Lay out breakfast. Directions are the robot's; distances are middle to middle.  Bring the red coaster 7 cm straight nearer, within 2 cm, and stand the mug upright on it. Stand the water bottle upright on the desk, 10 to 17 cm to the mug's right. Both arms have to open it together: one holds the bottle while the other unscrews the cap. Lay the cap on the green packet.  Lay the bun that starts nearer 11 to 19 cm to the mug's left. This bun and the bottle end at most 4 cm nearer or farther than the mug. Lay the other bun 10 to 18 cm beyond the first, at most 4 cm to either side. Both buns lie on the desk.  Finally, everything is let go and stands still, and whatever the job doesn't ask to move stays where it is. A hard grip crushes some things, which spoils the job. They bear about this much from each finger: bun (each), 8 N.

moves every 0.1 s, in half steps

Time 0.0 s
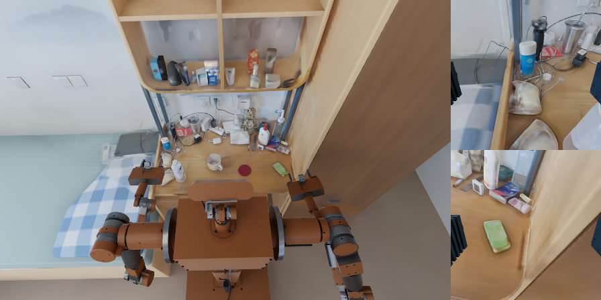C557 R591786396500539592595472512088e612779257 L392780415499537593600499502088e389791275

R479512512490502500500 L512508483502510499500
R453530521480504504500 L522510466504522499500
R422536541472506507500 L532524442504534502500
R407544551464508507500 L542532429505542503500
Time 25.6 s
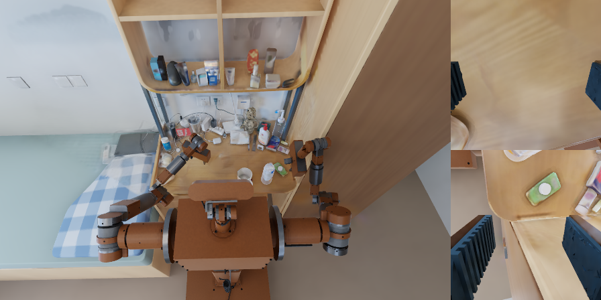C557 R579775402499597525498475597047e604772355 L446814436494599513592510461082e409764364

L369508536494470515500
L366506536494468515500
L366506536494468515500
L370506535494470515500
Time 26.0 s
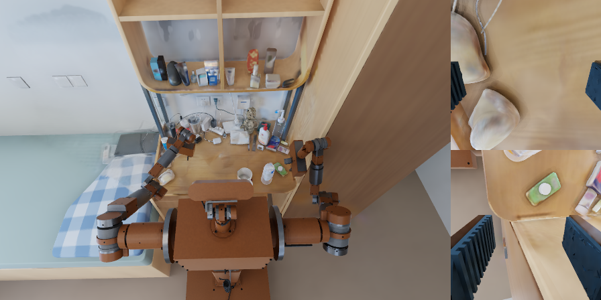C557 R579775402499597525498475597047e604772355 L418816443481598505596520482082e401759369

L375504534496470517500e478466526
L402502526497476513500e487470521
L429502520498484507500
L462500511498492504500
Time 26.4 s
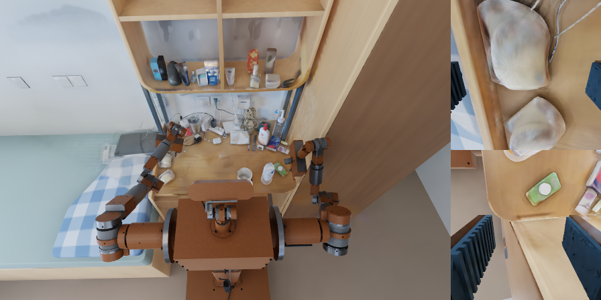C557 R579775402499597525498475597047e604772355 L399817448472596500596528496082e397753373

L488498502
hold
hold
hold
L497524503500496500500
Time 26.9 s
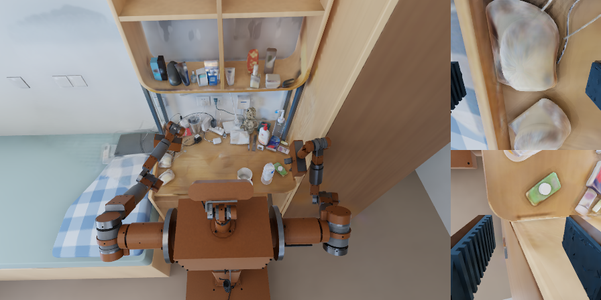C557 R579775402499597525498475597047e604772355 L398818449472596500596528498082e397752374

L493546504500492500500
L490548500
L489544499
L487542500
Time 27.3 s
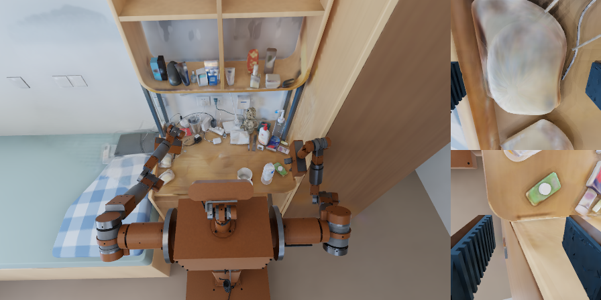C557 R579775402499597525498475597047e604772355 L396827449472596499596528501082e398752374

L486542499
L490534498
L493528498
L494520499
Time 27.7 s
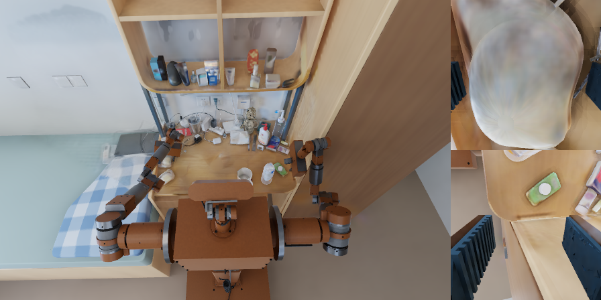C557 R579775402499597525498475597047e604772355 L394834449472596499596528502082e398752374

L496516498
L500508500
hold
hold
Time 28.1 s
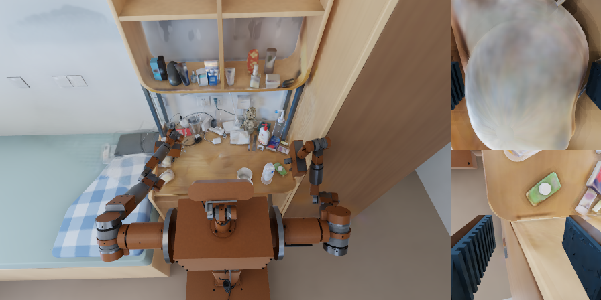C557 R579775402499597525498475597047e604772355 L394835449472596499596528500082e399752374

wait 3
L500500500500498500495
L500498500500498500495
L500500500500498500495
L500500500500500500495
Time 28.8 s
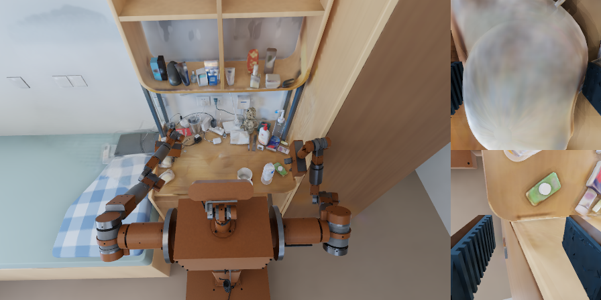C557 R579775402499597525498475597047e604772355 L394835449472596498596528501077e399752374

L500500500500500500495
L499500498500500500495
L500500500500500500495
hold
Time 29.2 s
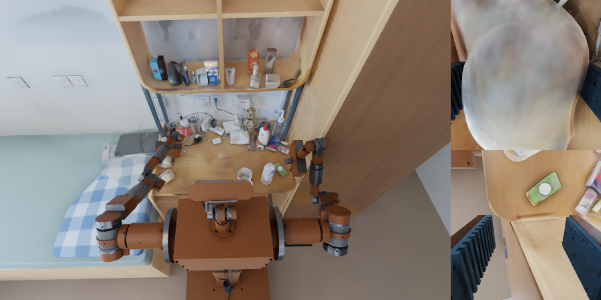C557 R579775402499597525498475597047e604772355 L394835449472596499596528501072e399752374

hold
hold
hold
hold
hold
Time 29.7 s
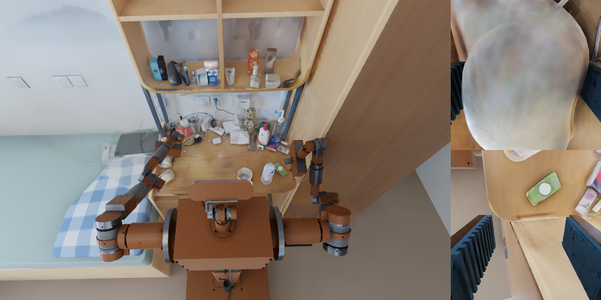C557 R579775402499597525498475597047e604772355 L394835449472596499596528501072e399752374

L503484500
L507468499
L508466501
L506468501
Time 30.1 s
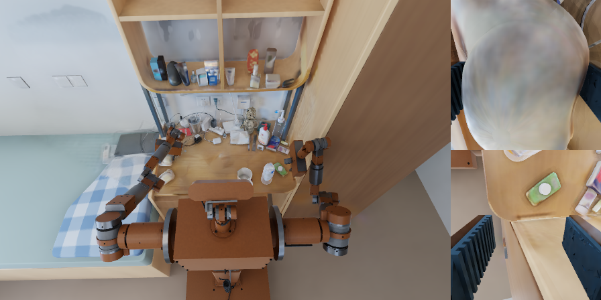C557 R579775402499597525498475597047e604772355 L396830449472596499596528500072e398752374

L503480500
L501494502
hold
hold
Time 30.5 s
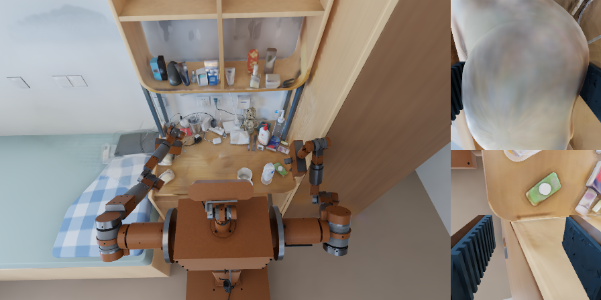C557 R579775402499597525498475597047e604772355 L396828449472596499596528500072e398753374

hold
hold
L524500498500514500500
L550500498500528500500
L579502495500542500500
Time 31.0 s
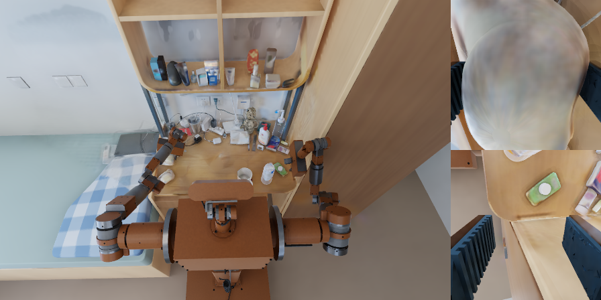C557 R579775402499597525498475597047e604772355 L402828449472596503595528488072e399755372

L600500492502552499500
L609500490502556499500
L609502490500558500500
L609500490500558500500
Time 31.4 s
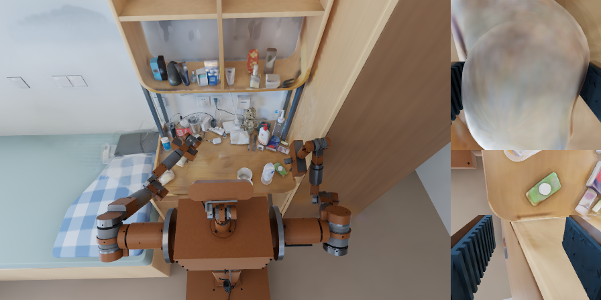C557 R579775402499597525498475597047e604772355 L425828447476596514582528450072e404760369

L609500490500556500500
L610500492500556500500
L612498490500558500500
L610498492500558500500
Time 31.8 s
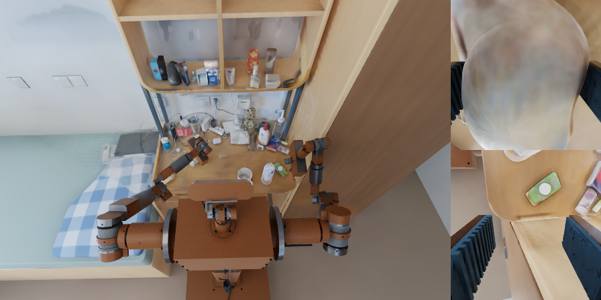C557 R579775402499597525498475597047e604772355 L448828446484596523553528420072e411760368

L610498492500558500500
L609498490500556500500
L607498492500556500500e555496494
L593500493500548500500e556496490
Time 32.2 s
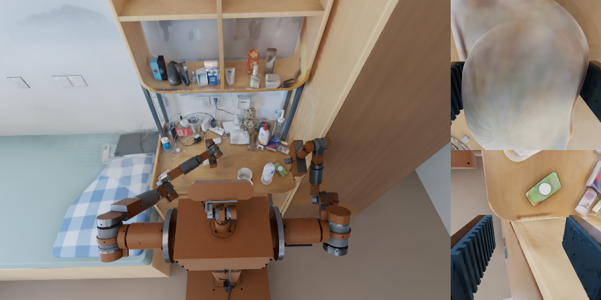C557 R579775402499597525498475597047e604772355 L471827444495596527515528405072e420758368

L583506491499538498500
L562522493500522500500
L546536496500510500500
L524530498
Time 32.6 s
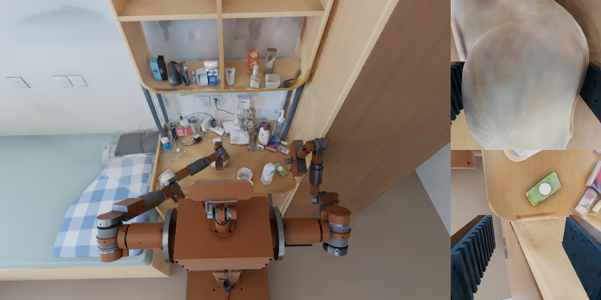C557 R579775402499597525498475597047e604772355 L483833443499596527502527404072e428757366

L509522498e521506485
L502512499500500500510e514510486
L503506497500500500510
L500500500500500500506
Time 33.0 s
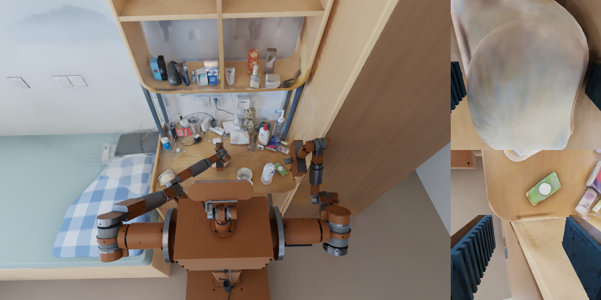C557 R579775402499597525498475597047e604772355 L483835443499596527501527404081e431757365

hold
hold
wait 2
L501472492
L502446483
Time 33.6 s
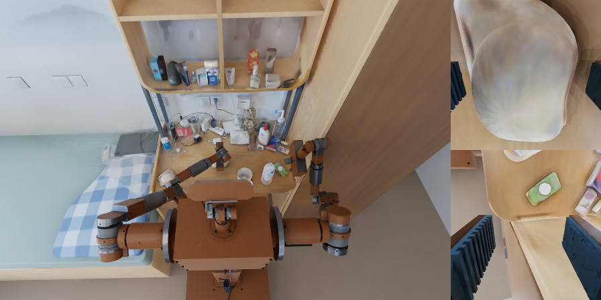C557 R579775402499597525498475597047e604772355 L484831441499596527501527404082e430758365

L494418477
L483400470499496498500
L436442470495482497506
L395486473492472496506e440544475
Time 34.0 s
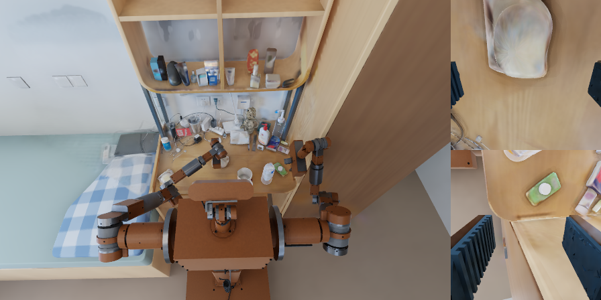C557 R579775402499597525498475597047e604772355 L475816435499597525509525404086e422762364

L370508472489468496500e432548468
L378508472489468493500
L375510471489468496500
L375508471489468496500
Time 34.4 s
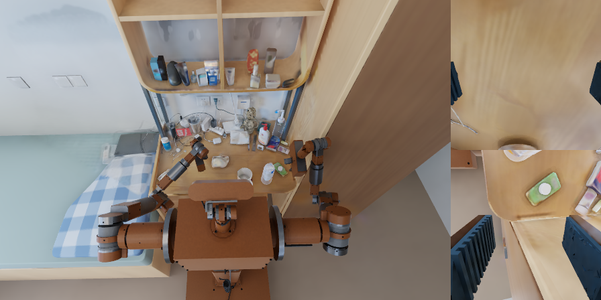C557 R579775402499597525498475597047e604772355 L449817429497599516533516407087e408770358

L376506473489468496500
L375506474489468496500
L376506473491468495500
L375506471491468495500
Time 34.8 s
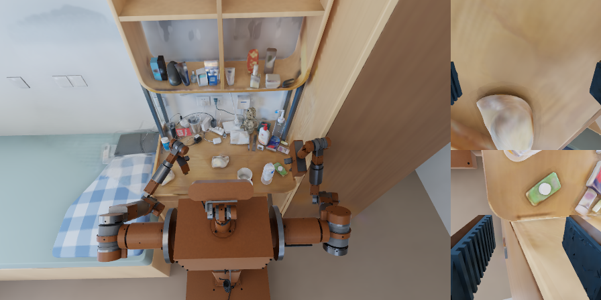C557 R579775402499597525498475597047e604772355 L423818423498600507554507416087e395774352

L378506472489468496500
L382506473490470498500
L408504480493476498500
L432502484493482498500
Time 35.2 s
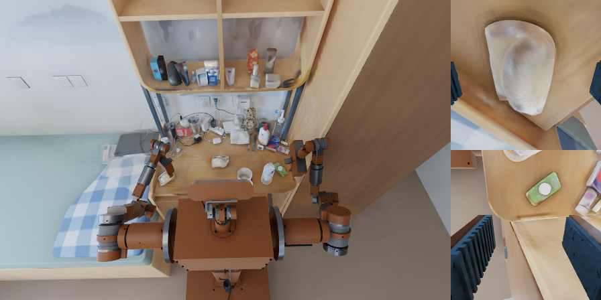C557 R579775402499597525498475597047e604772355 L400819419500600500570501428088e385775348

L465500493497492500500
L492500499
hold
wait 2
L499522498500502500500
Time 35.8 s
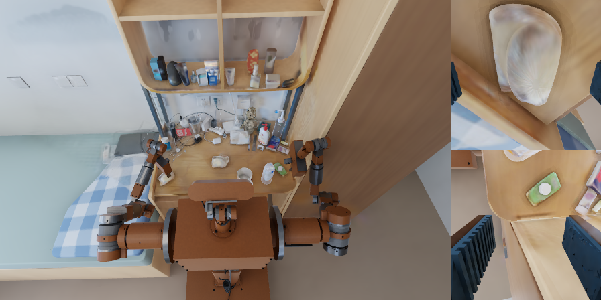C557 R579775402499597525498475597047e604772355 L398820418500600500571500430088e383776348

L499544498500506500500
L499550496
L497546497
L499544498
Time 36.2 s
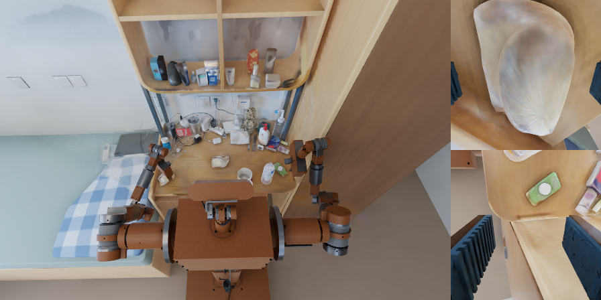C557 R579775402499597525498475597047e604772355 L398830418500600500570500428088e383777345

L499542498
L500540497
L500538497
L500522497499502498495
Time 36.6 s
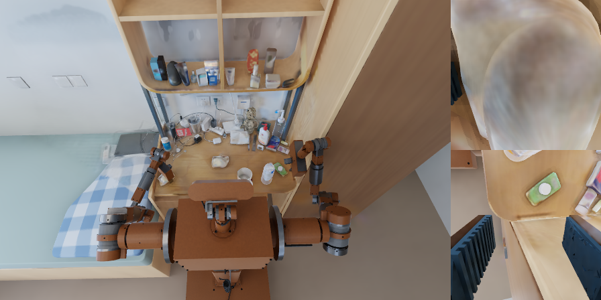C557 R579775402499597525498475597047e604772355 L398837417500600499570500428087e383779343

L500506500499502498495
L500498500500500500495
L500500500500500500495
L500500500500500500495
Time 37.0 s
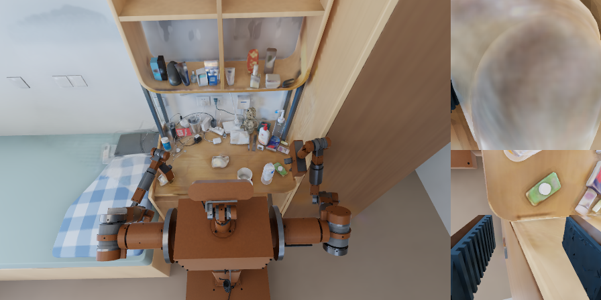C557 R579775402499597525498475597047e604772355 L398838417500600499569499428081e383779343

L500500500500500500495
L500500500500500500495
L500500500500500500495
L500500500500500500495
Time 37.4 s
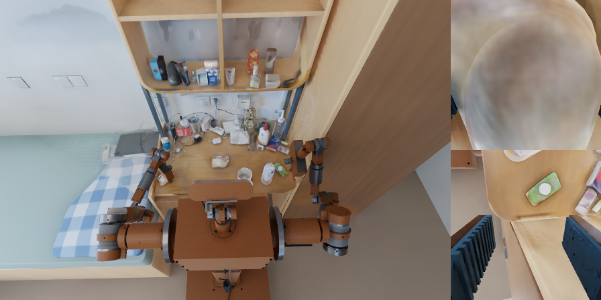C557 R579775402499597525498475597047e604772355 L398838417500600499569499428075e383779343

L500500500500500500495
hold
hold
hold
L503484500
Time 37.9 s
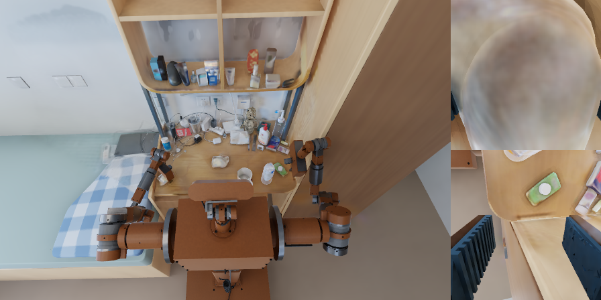C557 R579775402499597525498475597047e604772355 L398838417500600499569499428073e383779343

L507468499
L508464501
L507466502
L504480502
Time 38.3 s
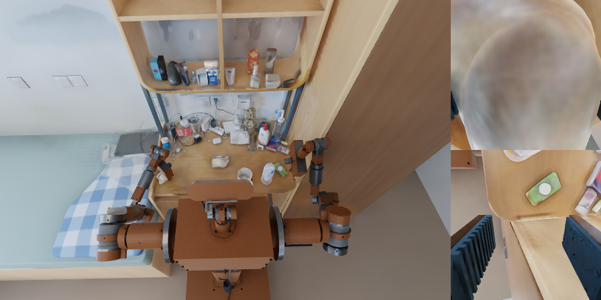C557 R579775402499597525498475597047e604772355 L399831417500600499569499427073e383778344

L501494502
hold
hold
L529500497500508500500
L560500494500516500500
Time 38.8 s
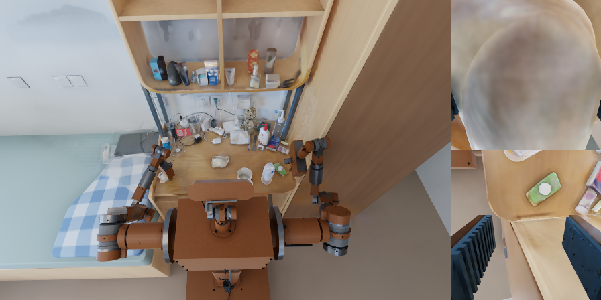C557 R579775402499597525498475597047e604772355 L403830417500600499566500425073e385778345

L595500492500526500500
L614500491500532500500
L627500491500536500500
L629498489500536500500
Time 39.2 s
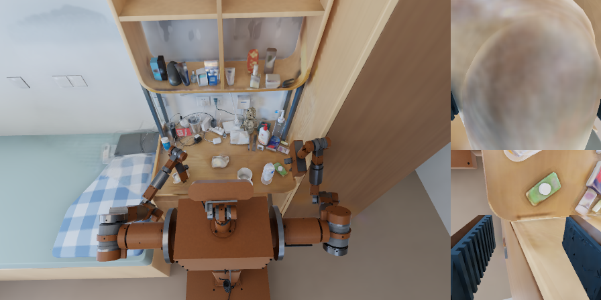C557 R579775402499597525498475597047e604772355 L427831415499600499547499412073e396778347

L629498489502536499500
L630498491502536499500
L629498489500536500500
L630496491500536500500
